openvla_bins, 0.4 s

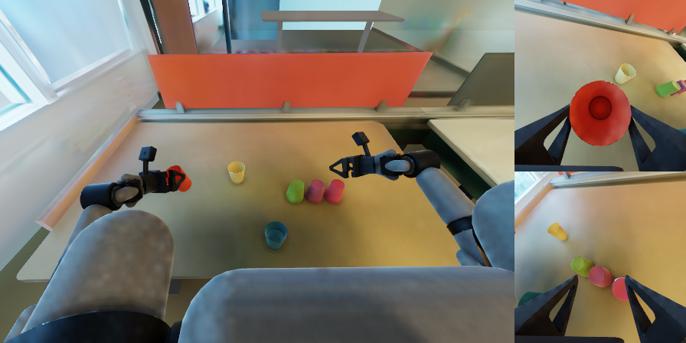R 299 -18 713, -53 3 85, 84 -15 53, 75. L -289 20 678, 34 -16 93, 94 -2 -35, 75. Base. Camera 683, 0 -70 -72

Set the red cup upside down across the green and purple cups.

105 122 115 124 102 157 215 167 119 120 138 159 108 198 128 128 128
